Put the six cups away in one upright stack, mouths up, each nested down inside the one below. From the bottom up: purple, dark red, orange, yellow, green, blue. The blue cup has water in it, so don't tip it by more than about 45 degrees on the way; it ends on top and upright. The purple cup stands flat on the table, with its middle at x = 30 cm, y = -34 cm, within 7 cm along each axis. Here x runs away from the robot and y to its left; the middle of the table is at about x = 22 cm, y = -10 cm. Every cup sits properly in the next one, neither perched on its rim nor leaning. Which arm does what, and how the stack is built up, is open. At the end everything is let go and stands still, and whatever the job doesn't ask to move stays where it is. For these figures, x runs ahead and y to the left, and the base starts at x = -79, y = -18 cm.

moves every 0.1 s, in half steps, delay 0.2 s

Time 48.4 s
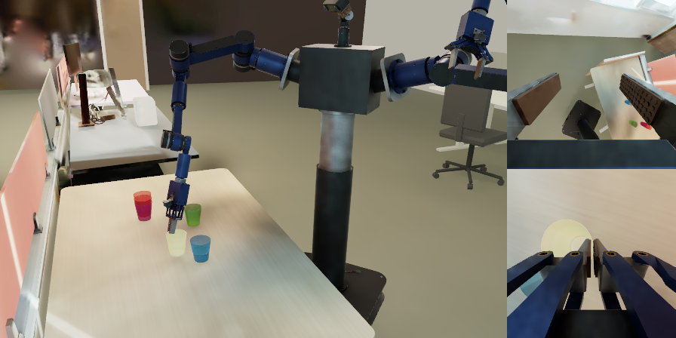C520 R420699628482593469436513576003 L649548579470582451406466499076 E453546

R480398524498508501497
R473410543500514500497
R463418559500520500497
R466430555500518502497
R470438548500516502497
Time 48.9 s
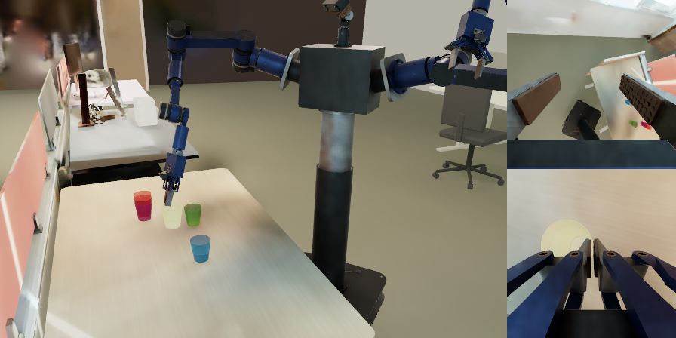C520 R415671637479593471444513582003 L649548579470582451406466499076 E453546

R481466526498508500497
R493490504
hold
hold
hold
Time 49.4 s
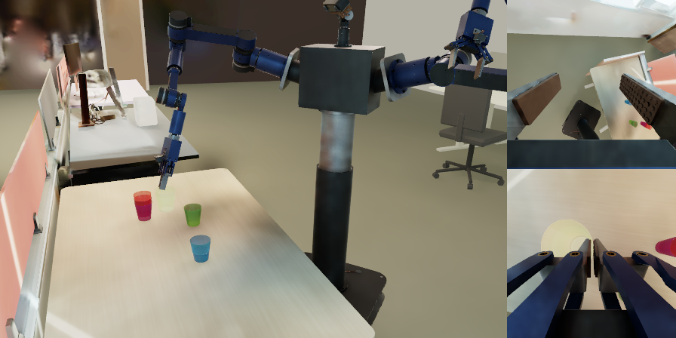C520 R411663644476593472450513586003 L649548578470582451406466500076 E453546

R481510526500510498497
R435534598501534496497
R390552683503558495497
R366546745505572497497
R369524762503574503497
R396498730502562507497
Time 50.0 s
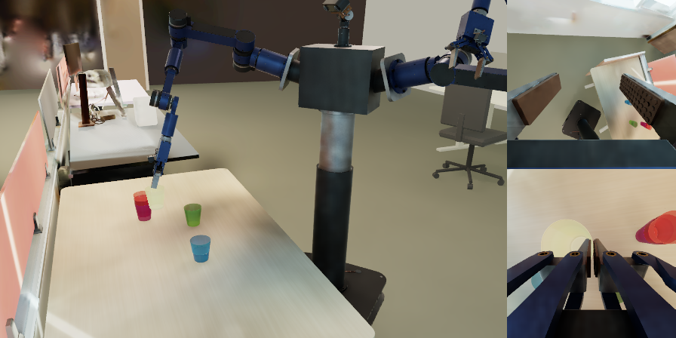C520 R391672677471594482487514598003 L649548579470582451406466499076 E453546

R438490652502538507497
R475494562503514503497
R497498514
hold
hold
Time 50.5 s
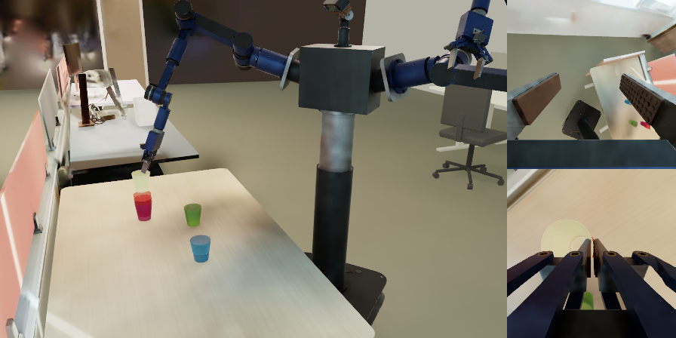C520 R377671711464593494518513598003 L649548578470582451406466500076 E453546

hold
R500512500
R502524500
R502528500
R502526500
R502526500
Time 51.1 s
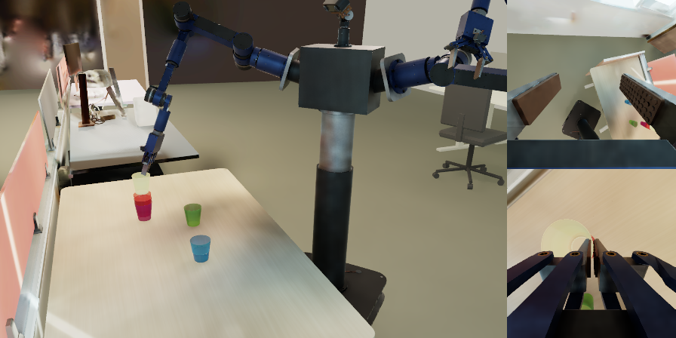C520 R377675711464593494517513598003 L649548578470582451406466500076 E453546

R502528500
R500528500
R502526500
R502526500
R502528500
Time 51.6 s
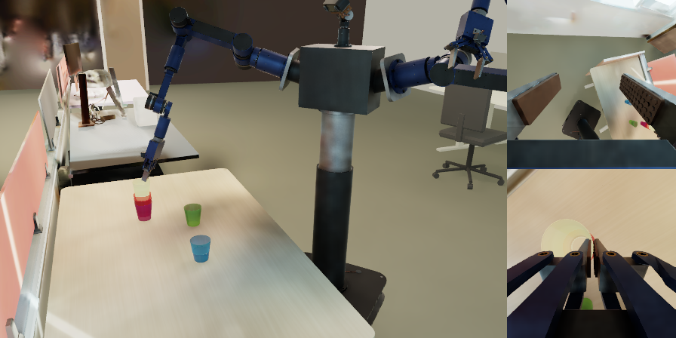C520 R377682711464593494517513598003 L649548578470582451406466500076 E453546

R502528500
R501528502
R502522500
R502516500
R500506500500500500523
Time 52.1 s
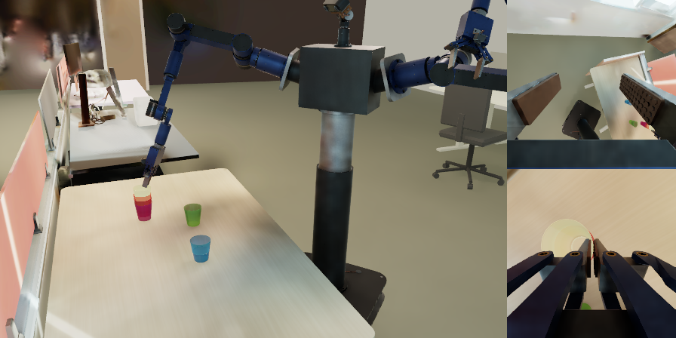C520 R377689711464593494517513598003 L649548578470582451406466500076 E453546

R500502500500500500523
R500500500500500500518
hold
hold
hold
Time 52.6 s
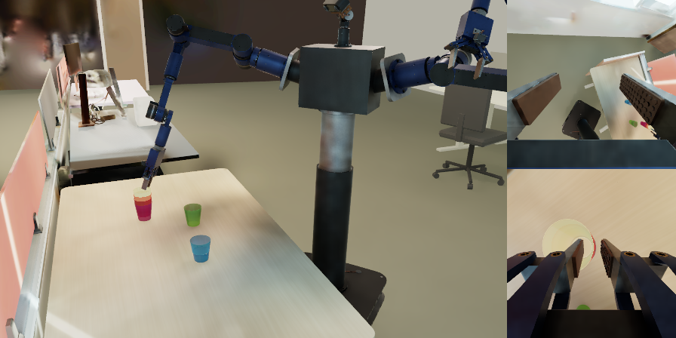C520 R377690711464593494517513598024 L649548578470582451406466500076 E453546

hold
R500480500
R500462500
R507450496500496502500
R519444490501492502500
R510466492502494500500
R499490498
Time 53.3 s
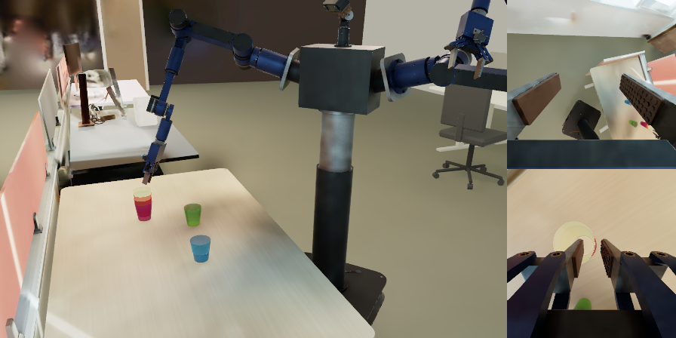C520 R380681710464593494514512598024 L649548578470582451406466500076 E453546

hold
hold
R520510494504494499500
R569536480514476495500
R626560456520456493500
R662564440524440493500
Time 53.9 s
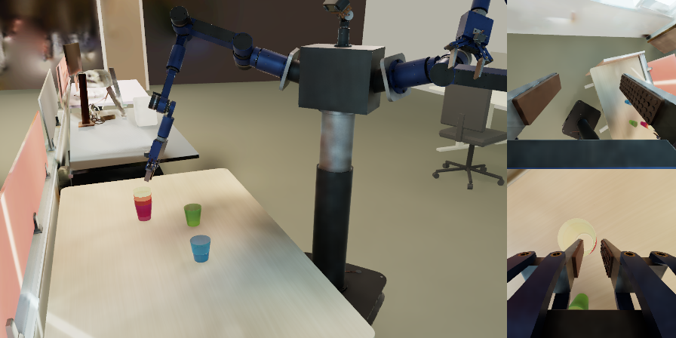C520 R386683709465594496506507600024 L649548578470582451406466500076 E453546

R676552425523430497500
R669532413516428504500
R651512411506434508500
R619498424500448508500
R578496451499468504500
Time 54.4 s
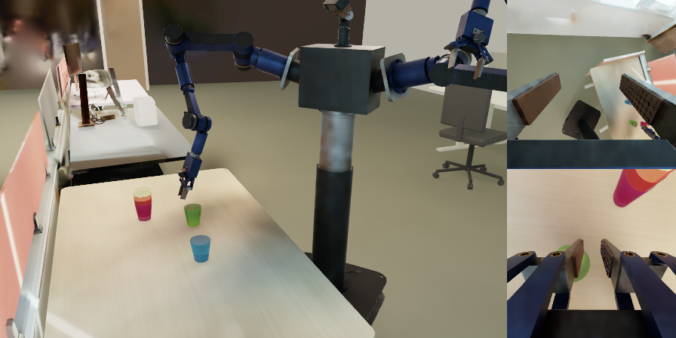C520 R428694690466594492447488584024 L649548578470582451406466500076 E453546

R531498481500488500500
R507500496
hold
hold
hold
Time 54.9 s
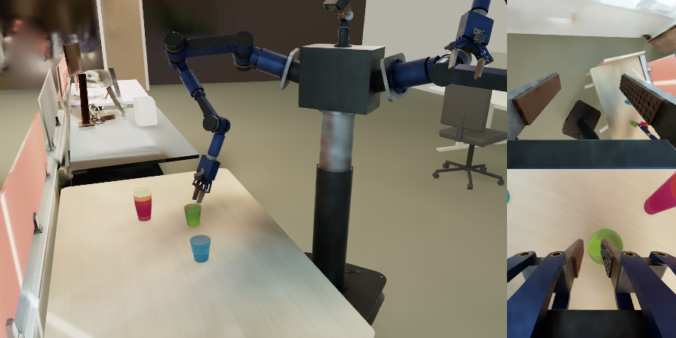C520 R438693683466593487436487576024 L649548579470582451406466499076 E453546

R500510500
R500522500
R502526500
R502526500
R500526500
R500526500
R502524500
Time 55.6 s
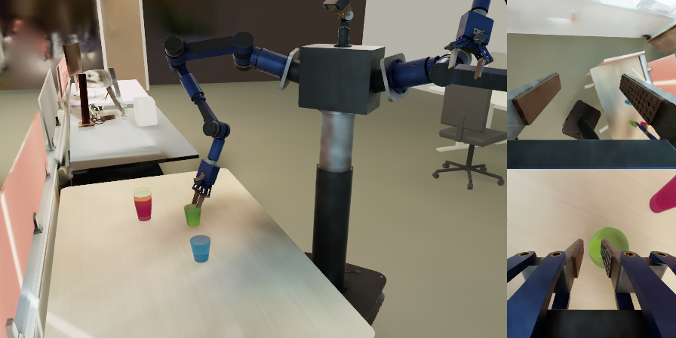C520 R437699682466593487436487576024 L649548579470582451406466499076 E453546

R502524500
R502520500
R502516500
R500508500500500500475
R500502500500500500475
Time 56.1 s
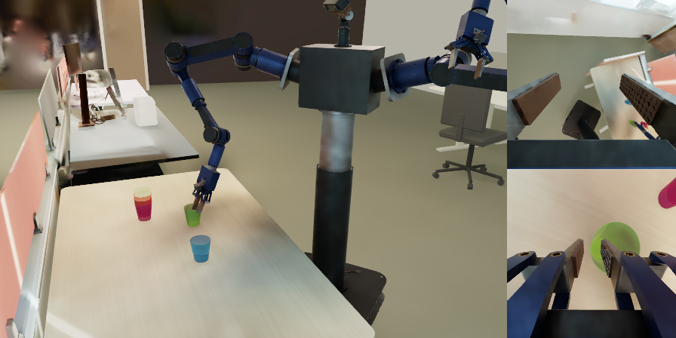C520 R437705682466593487436487576024 L649548579470582451406466499076 E453546

R500500500500500500487
hold
hold
hold
R500476500
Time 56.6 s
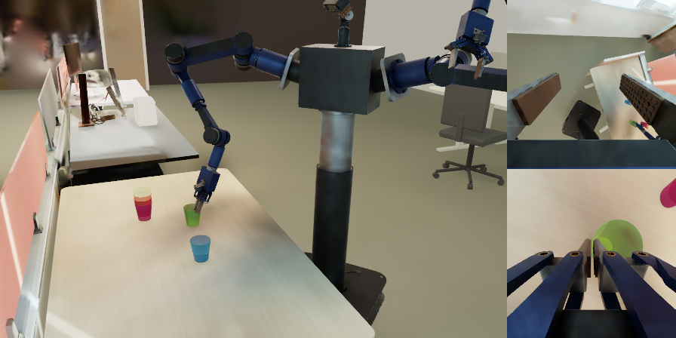C520 R437705682466593487436487575003 L649548579470582451406466499076 E453546

R500454500
R498424500
R498400500
R482396500500504500497
R465400502500506502497
R443410505498510501497
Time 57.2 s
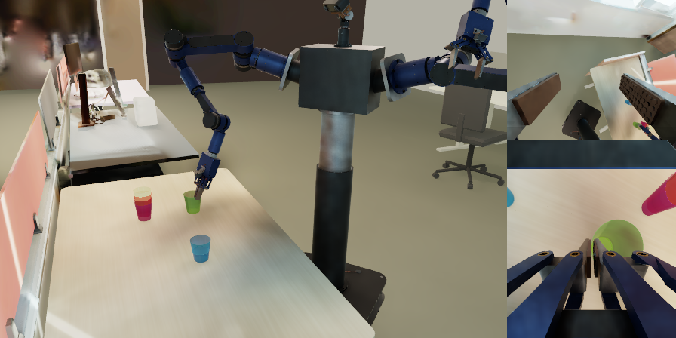C520 R437685683466593488436487576003 L649548579470582451406466499076 E453546

R426420509498512500497
R428428509500512502497
R438436508500512502497
R466466504498506501497
R490492500
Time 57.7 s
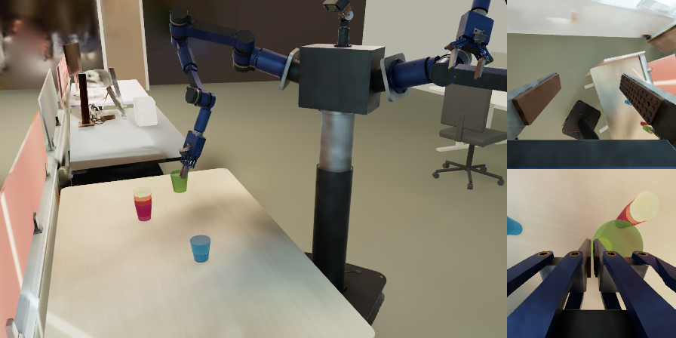C520 R421664685465593491444487582003 L649548579470582451406466499076 E453546

hold
hold
hold
R485504503502504499497
R442512509503512497497
R391520517502520499497
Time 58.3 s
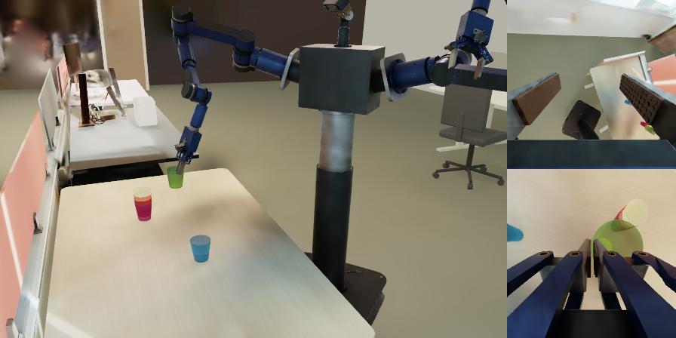C520 R418663686464593492446487583003 L649548578470582451406466499076 E453546

R354518526502526500497
R344510532500526500497
R358500533499522504497
R408496525499516504497
R465498510500506502497
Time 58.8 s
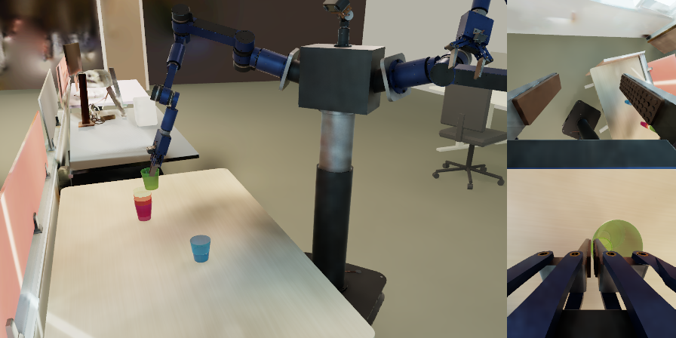C520 R383666692464593499464487592003 L649548579470582451406466499076 E453546

R494500501
hold
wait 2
R500512502
R501524502
R501526502
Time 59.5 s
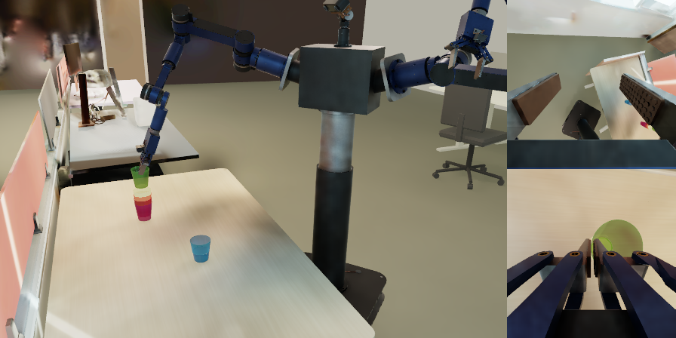C520 R379667693463593500466487593003 L649548579470582451406466499076 E453546

R500526500
R500528500
R502528500
R502526500
R500526500
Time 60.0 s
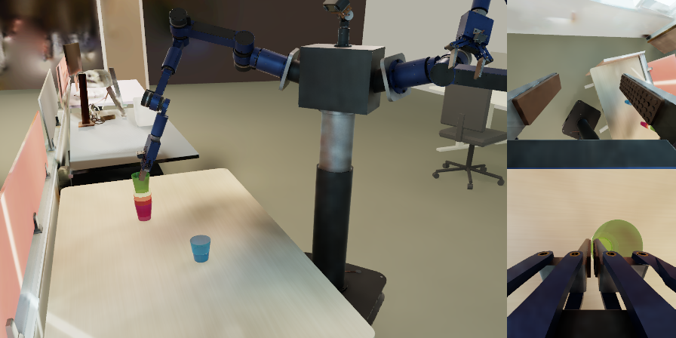C520 R379674693463593500466487593003 L649548579470582451406466499076 E453546

R500528500
R502528500
R502526500
R500526500
R500522500
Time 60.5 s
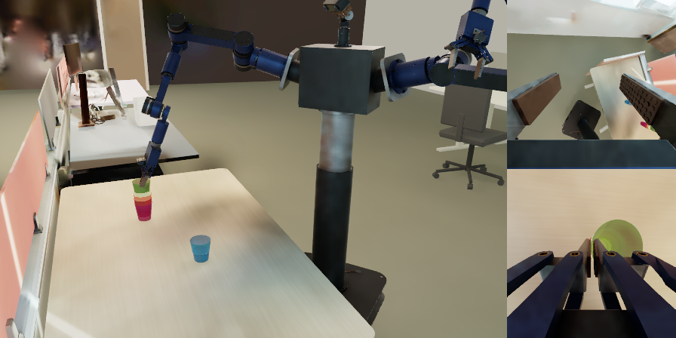C520 R379682693463593500466487593003 L649548579470582451406466499076 E453546

R502516500
R502508500500500500523
R500502502500500500523
R500500500500500500518
hold
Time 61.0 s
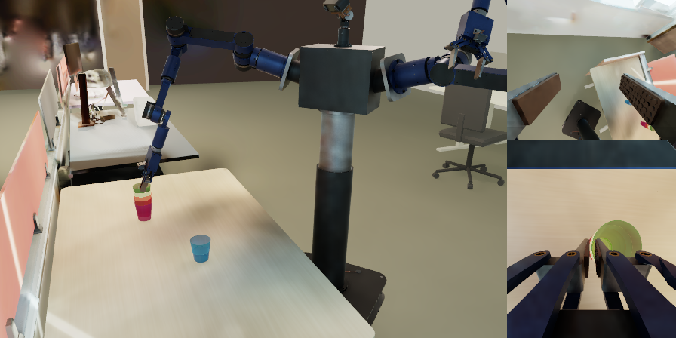C520 R379685693463593500466487593022 L649548579470582451406466499076 E453546

hold
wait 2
R500480500
R500462502
R506450491498496500500
R514444483498492500500
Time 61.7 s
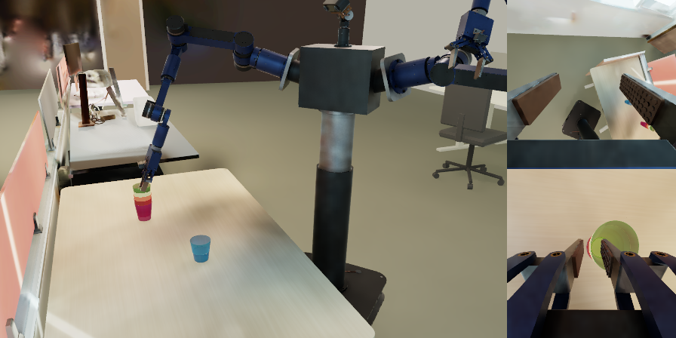C520 R379682694463593500466486593024 L649548579470582451406466499076 E453546

R509466490
R501490496
hold
hold
hold
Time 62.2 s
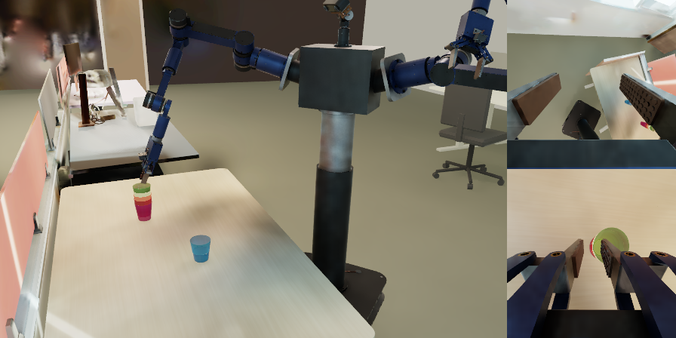C520 R381674692463593498463487592024 L649548579470582451406466499076 E453546

R507506489500496500500
R523518456502482499500
R551534416503464495500
R580546381501450494500
R608554357501440494500
R636556343501430494500
R656550338499426496500
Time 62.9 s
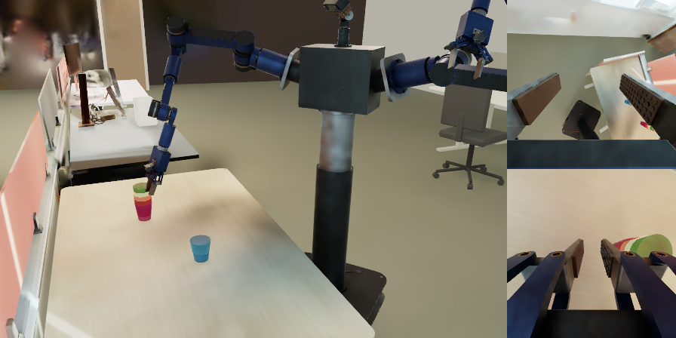C520 R397684668469594488431487571024 L649548578470582451406466500076 E453546

R671540344496426499500
R678532358496430501500
R675524380496436501500
R654514405496444501500
R621508432496458501500
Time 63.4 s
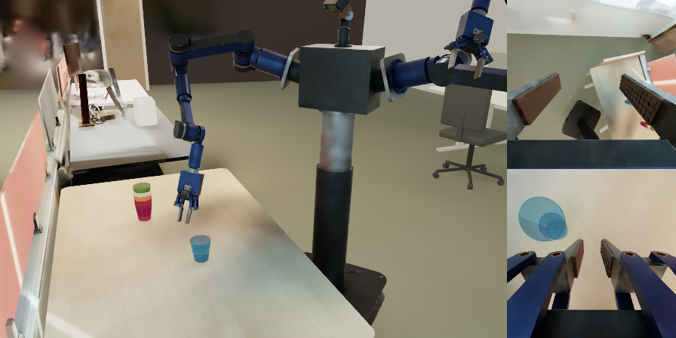C520 R440694628484594469401487511024 L649548578470582451406466500076 E453546

R573504462498478501500
R528500488500492500500
R507498498
hold
hold
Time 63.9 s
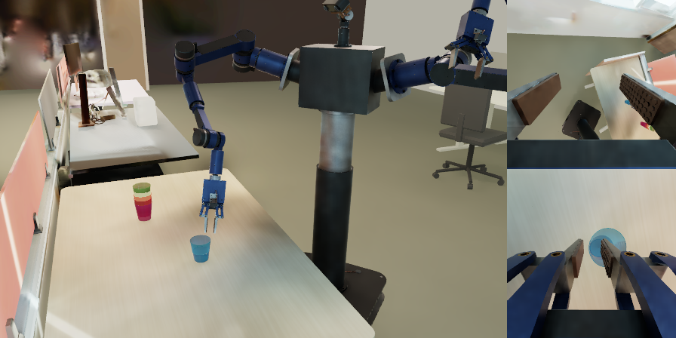C520 R458695618491593465401487491024 L649548579470582451406466499076 E453546

hold
R500510500
R500518500
R501520502
R501520502
R500522502
R500522500
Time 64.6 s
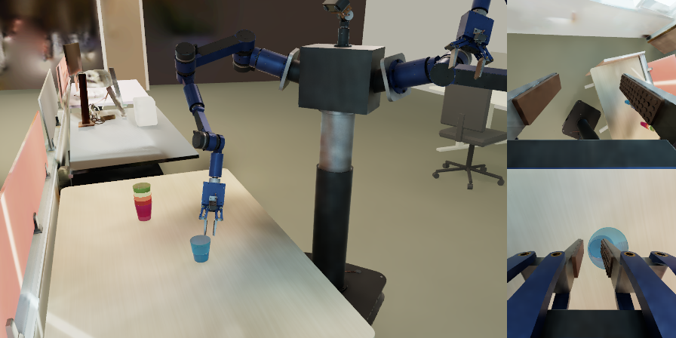C520 R458699618491593465401487491024 L649548579470582451406466499076 E453546

R502520500
R502520500
R500518500
R500516502
R501508502500500500475
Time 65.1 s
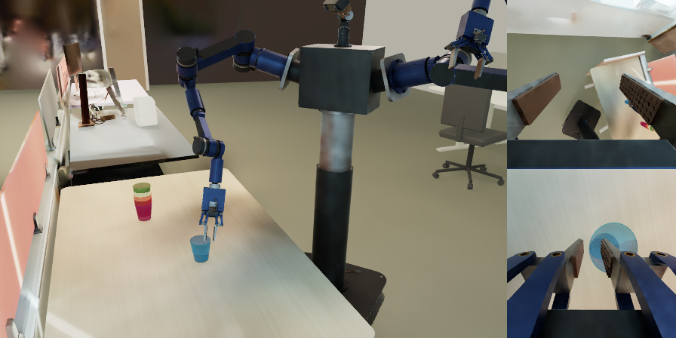C520 R457704618491593465401487491024 L649548579470582451406466499076 E453546

R502502500500500500475
R500500500500500500487
hold
hold
hold
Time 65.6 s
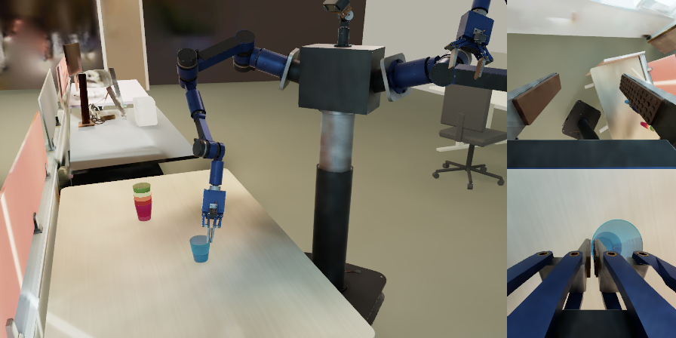C520 R458705618491593465401487491003 L649548579470582451406466499076 E453546

R500478500
R500458500
R486432507498506500497
R477414517498512500497
R460418529500518502497
R449426539500522500497
R448428543500522500497
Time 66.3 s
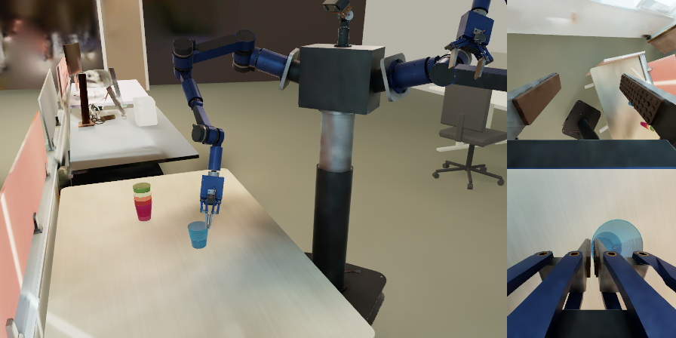C520 R454688623488593466401487500004 L649548579470582451406466499076 E453546

R448428545500524502497
R446428542500524502497
R446428542500524500497
R454436538498522500497
R457442535498518500497
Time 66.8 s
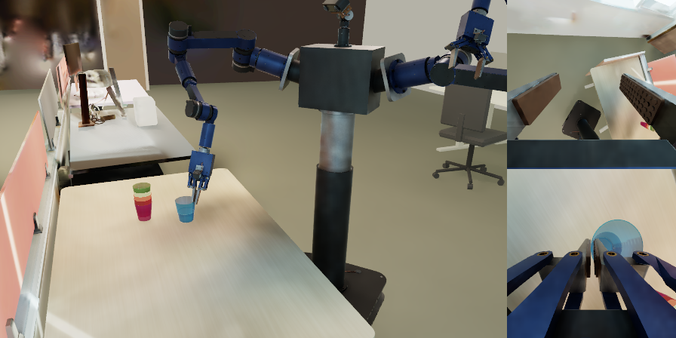C520 R440669635480593470403487522004 L649548579470582451406466499076 E453546

R475468519500510500497
R493492502
hold
hold
hold
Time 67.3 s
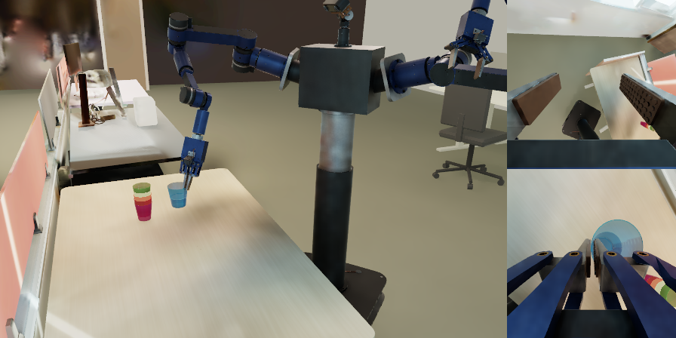C520 R434662640478593471406487531004 L649548578470582451406466500076 E453546

R471504518500512500497
R397510568503546497497
R320510633505582495497
R282502683504602499497
R288488707501604504497
R329476691501588506497
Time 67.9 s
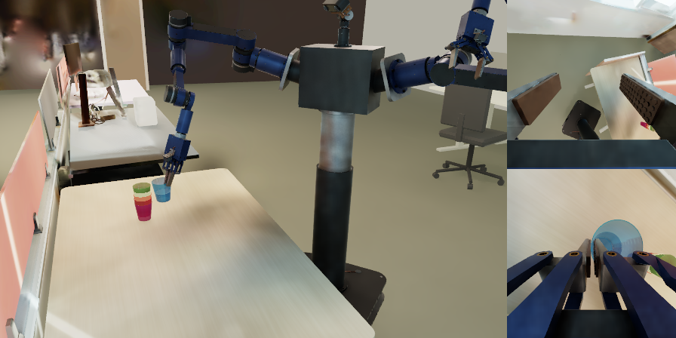C520 R402663665469594488435488575004 L649548579470582451406466499076 E453546

R396476631501554506497
R462488553499520504497
R493498511
hold
hold
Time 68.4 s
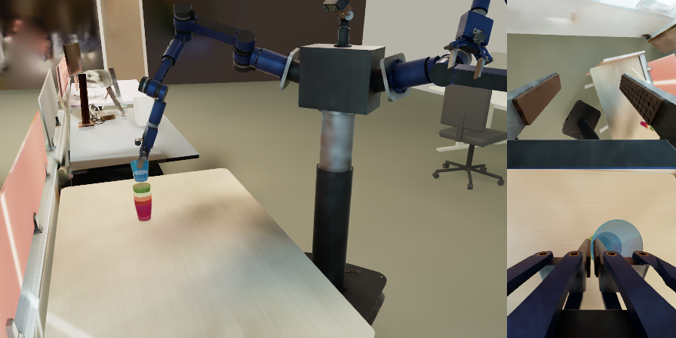C520 R378659694463593503475487596004 L649548578470582451406466500076 E453546

hold
R500510500
R500522500
R500526500
R502526500
R502526500
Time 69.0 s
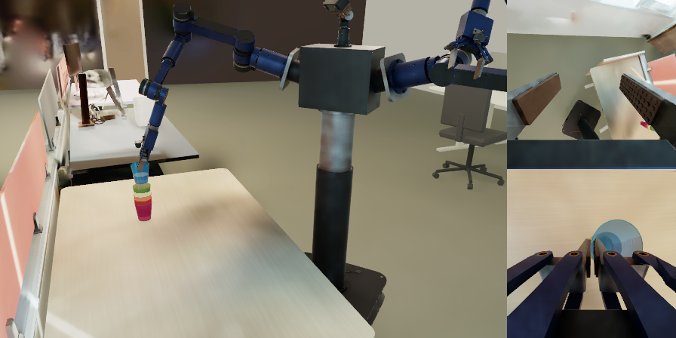C520 R378663694463593503475487596004 L649548578470582451406466500076 E453546

R500526500
R500524500
R501524502
R502526500
R502526500
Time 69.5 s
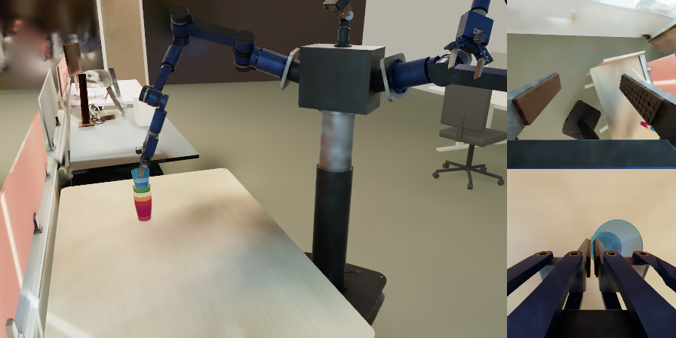C520 R378670694463593503475487596004 L649548578470582451406466500076 E453546

R502526500
R500526500
R500526500
R501526502
R501520502
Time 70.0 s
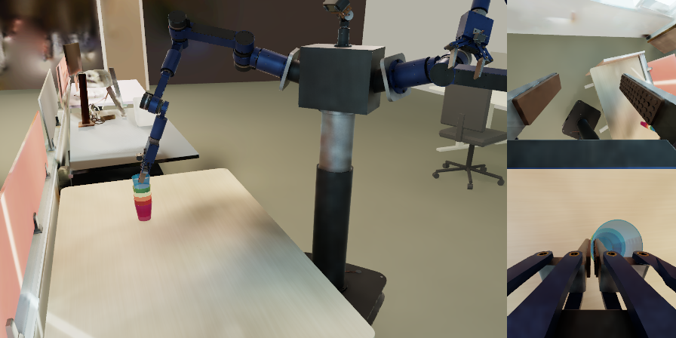C520 R378677693463593503475487596004 L649548578470582451406466500076 E453546

R500514500
R500508500500500500523
R502502500500500500523
R500500500500500500518
hold
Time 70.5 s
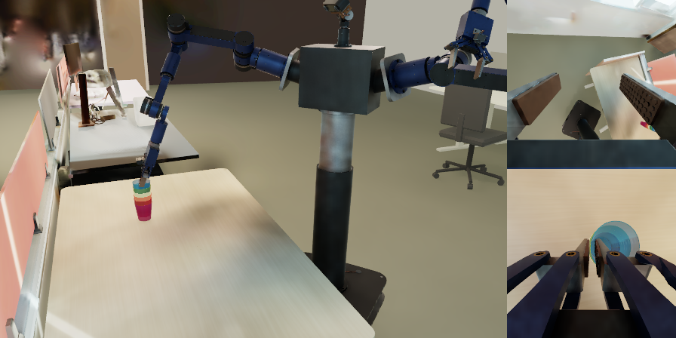C520 R378680694463593503475487596023 L649548578470582451406466500076 E453546

hold
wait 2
R500478500
R500458500
R517436508500500500540
R535422517500500500540
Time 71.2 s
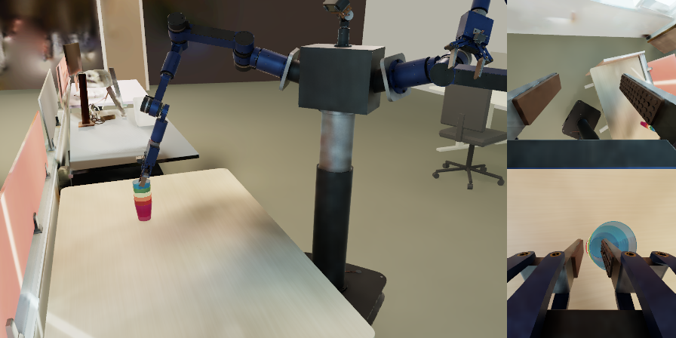C520 R378676694463593503475487596025 L649548578470582451406466500076 E453546

R546422523500500500537
R553426527500500500518
R548436524498500501507
R542444521
R522468511
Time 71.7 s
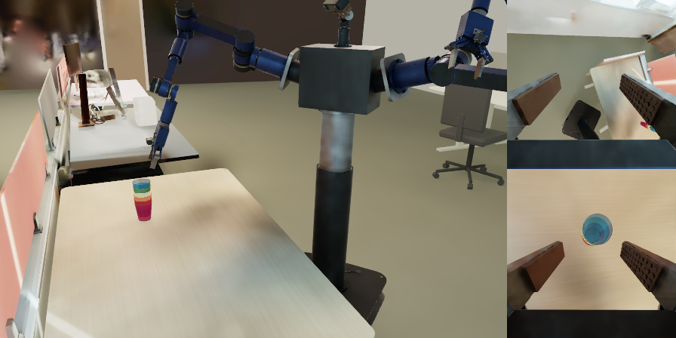C520 R391657700464593503474487596073 L649548578470582451406466499076 E453546

R501492502
hold
hold
hold
hold
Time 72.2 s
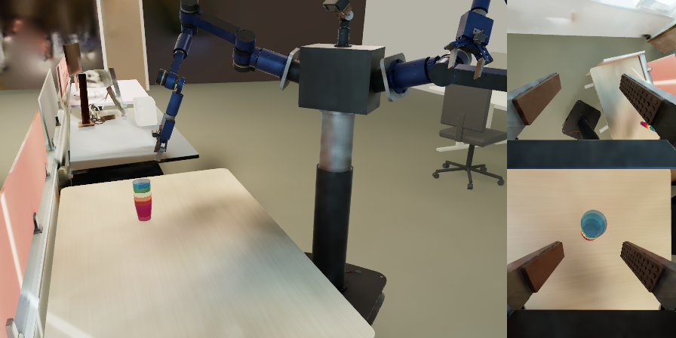C520 R394653702463593503474487596073 L649548578470582451406466500076 E453546

hold
hold
hold
hold
hold
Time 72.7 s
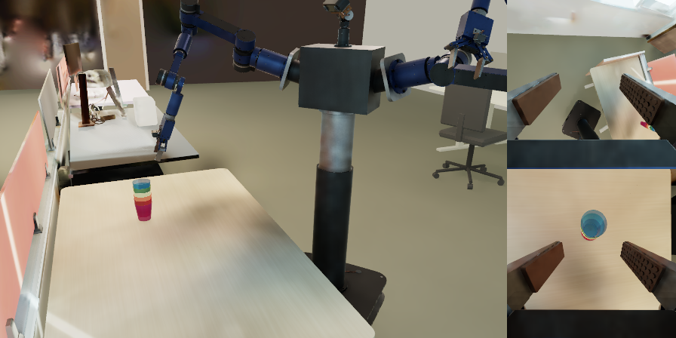C520 R394653702463593503474487596073 L649548578470582451406466500076 E453546

hold
hold
hold
hold
hold
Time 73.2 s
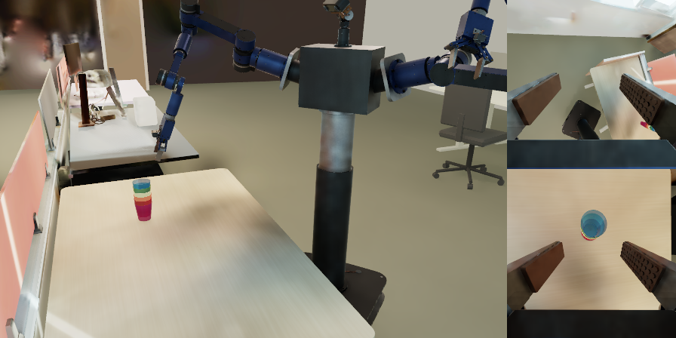C520 R394653702463593503474487596073 L649548578470582451406466500076 E453546

done
